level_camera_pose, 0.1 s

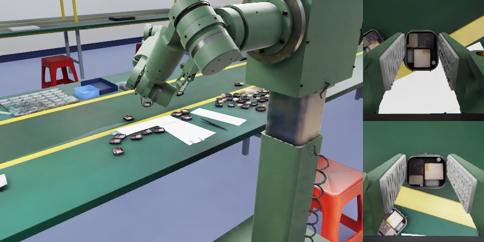R -13 506 1538, -43 86 28, 55 0 84, 43. L -147 502 1387, -9 91 41, 98 0 20, 35. Camera 584, 0 39 92, 100 0 0
R497626635457586528555500584043 L463626597491591541598500520035

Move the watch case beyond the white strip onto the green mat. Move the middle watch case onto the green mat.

R496623630455586525548500587033 L463623592489591541597500525024
